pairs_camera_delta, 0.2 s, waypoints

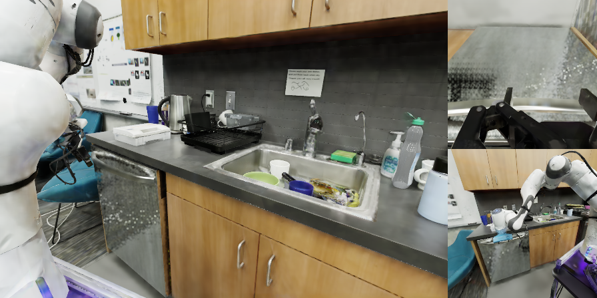R -613 66 964, 16 82 54, -81 -20 55, 88. Camera 306, 3 -96 -28

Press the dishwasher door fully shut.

position x=+3 y=-1 z=-13 rotation rx=-0.8 ry=+0.4 rz=-0.6
